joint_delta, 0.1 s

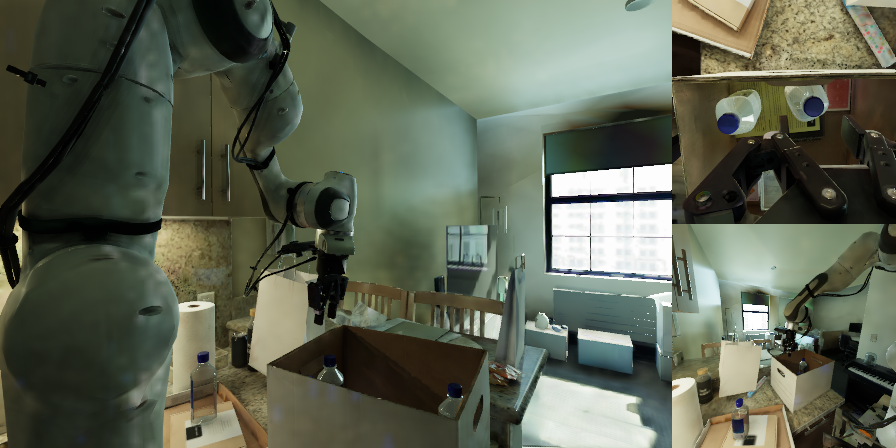R joints -15 3 28 -129 10 134 92, 519 144 323, 1 16 -99, 100 6 2, 52. Camera -111 -358 547, 80 60 0, 60 -80 -1

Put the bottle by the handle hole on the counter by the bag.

R490567486517505527460501
